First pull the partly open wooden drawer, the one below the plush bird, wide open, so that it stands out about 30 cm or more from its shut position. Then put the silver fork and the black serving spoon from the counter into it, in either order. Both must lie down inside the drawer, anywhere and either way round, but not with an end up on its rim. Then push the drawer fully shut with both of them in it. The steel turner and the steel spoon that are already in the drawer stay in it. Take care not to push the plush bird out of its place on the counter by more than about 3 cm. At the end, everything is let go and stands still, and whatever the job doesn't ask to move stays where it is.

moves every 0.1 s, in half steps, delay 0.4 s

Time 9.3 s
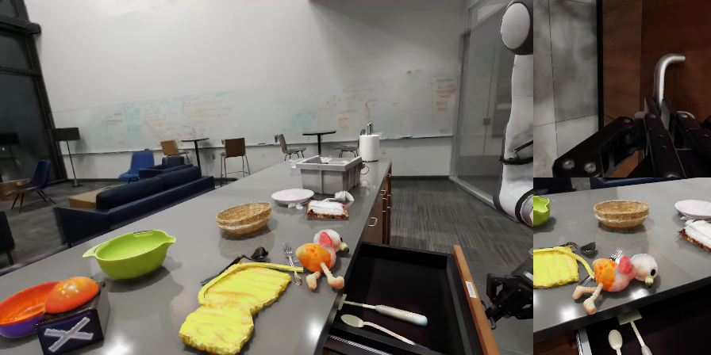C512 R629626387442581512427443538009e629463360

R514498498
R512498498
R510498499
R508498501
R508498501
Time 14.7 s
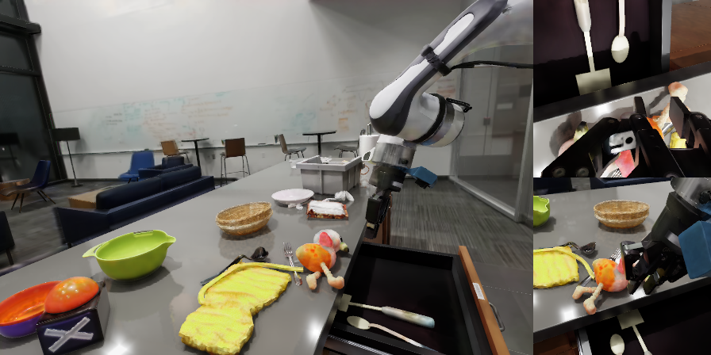C512 R558571398468594484448469420029e629449320

R404502535509456489500
R404506535509456489500
R404508535509456489500
R405510537509458489500
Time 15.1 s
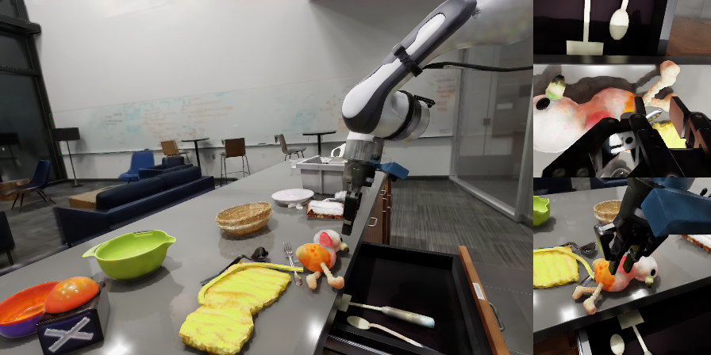C512 R544569401475596484466476409029e621450326

R403510538509458489500
R405510537509458489500
R402510536509458489500
R402510536509458489500
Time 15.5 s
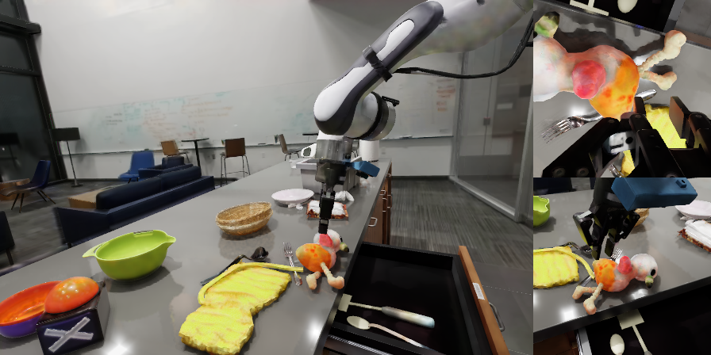C512 R530568403482597486483483403029e613452332

R402512536508460491500
R402512539508460491500
R402512539509458489500
R402514539509458489500
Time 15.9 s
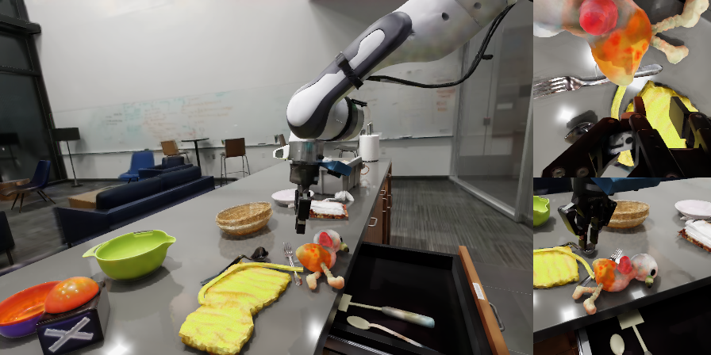C512 R514568406488599489503489401029e603457338

R399516539511460491500
R399520539511460491500
R400522540509460489500
R409536538509464489500
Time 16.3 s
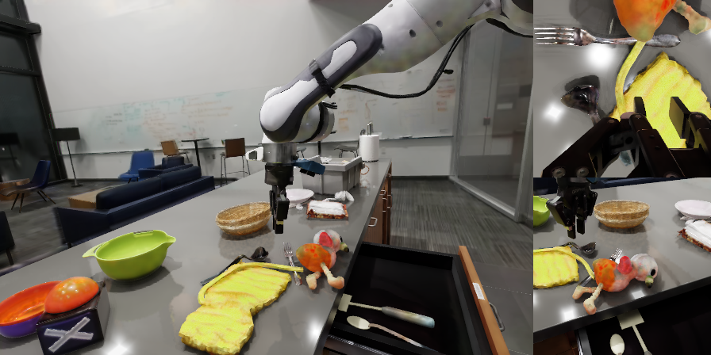C512 R500568409492599492521494402029e594464343

R421546536508470491500
R434552533506476492500
R448550531505480493500
R458542528505482493500
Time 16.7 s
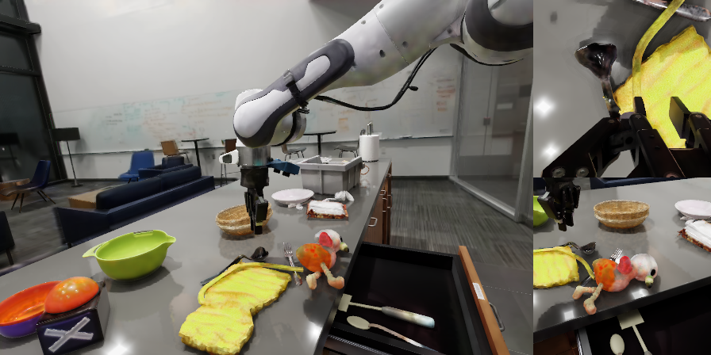C512 R488568411496600496535498406029e586471347

R471538525503486495500
R480532520503490495500
R486530517503492495500
R492530515502492493500
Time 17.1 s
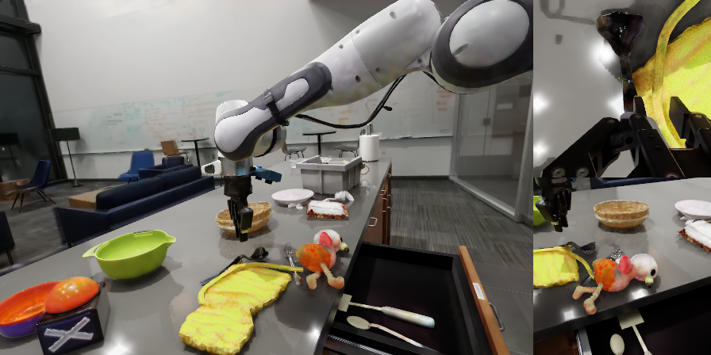C512 R478574413498600498544499410029e578480350

R493530514500492494500
R493530514500492494500
R496528514502492496500
R498522513502492496500
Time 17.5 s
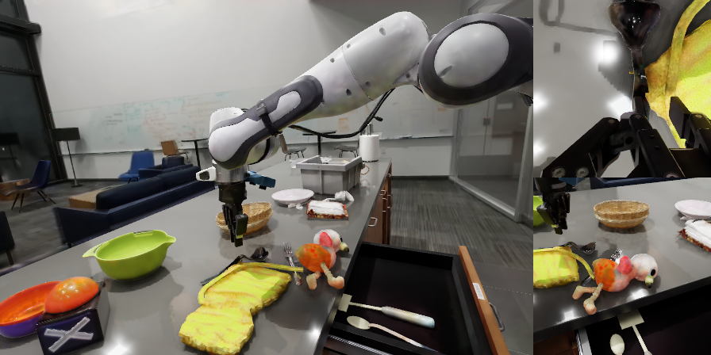C512 R475578415498600499546500411029e574485352

R499516511502494496500
R499512511502494496500
R501512510502494496500
R501512510502494496500
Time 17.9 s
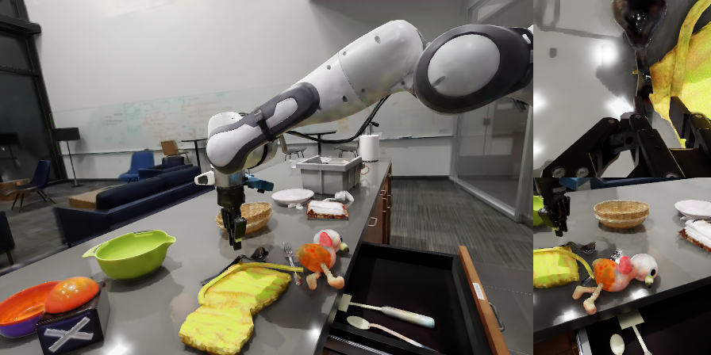C512 R474580415499600499547500412029e573487352

R502512509502494496500
R501510507
R500504503
hold
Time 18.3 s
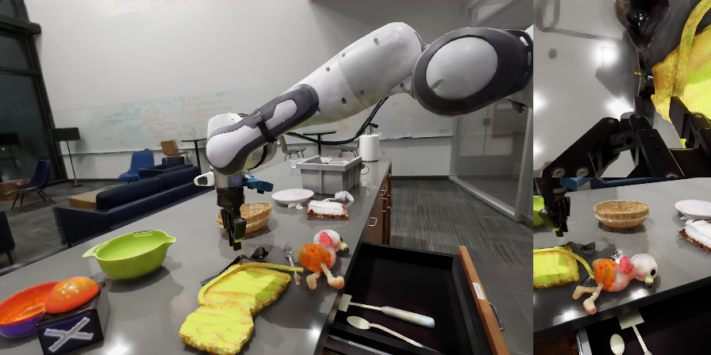C512 R474581416499600499547500412029e573488353

hold
hold
hold
hold
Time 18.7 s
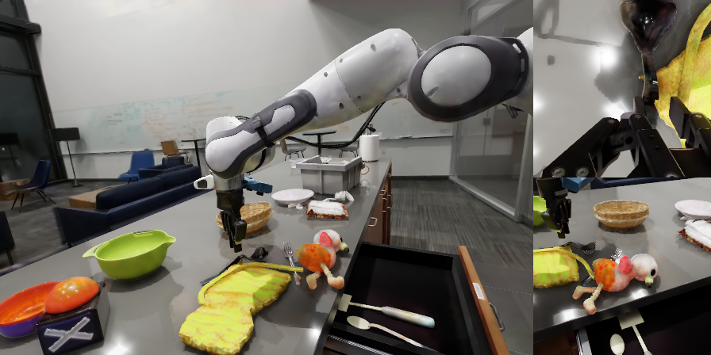C512 R474582417500600500549500413029e572489353

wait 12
R512516505500492500500
R522532513500482500500
R519548513500482500500
R510556515500488503500
R500554513501494504500
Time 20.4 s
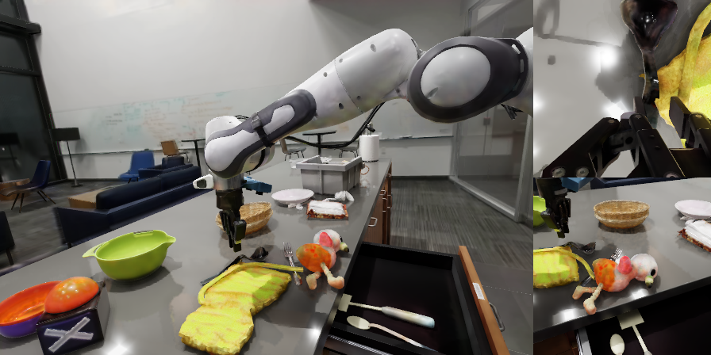C512 R473582416500600500550500413029e572490353

R492550509502496506500
R488536510502498506470
R487524509502498506470
R485512510502498506474
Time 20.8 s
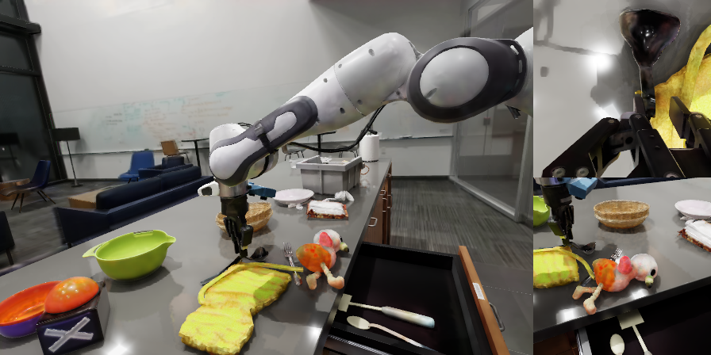C512 R477588417503600499556498417029e572490354

R485508510502498506483
R487510509502500506483
R487510509501500504483
R488508508
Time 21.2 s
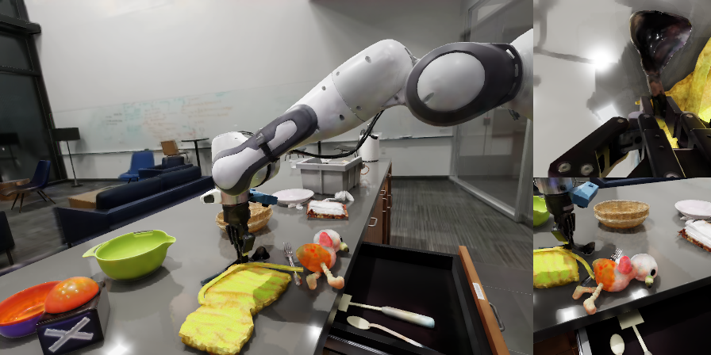C512 R478592417503600499556498417017e572491355

R491508505
R491508505
R494508505
R495490504
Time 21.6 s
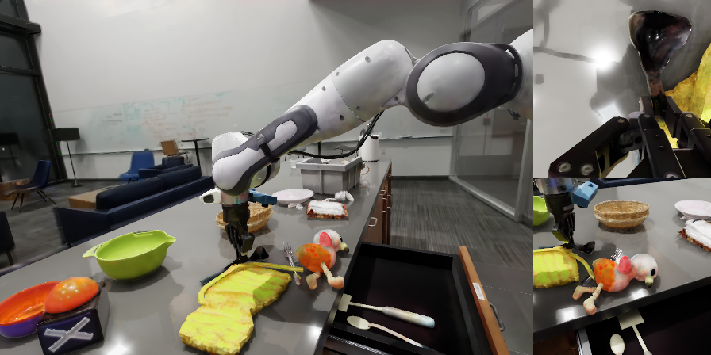C512 R477592418502600500556499417017e572491355

R495470504
R495434504
R498400501
R503410497
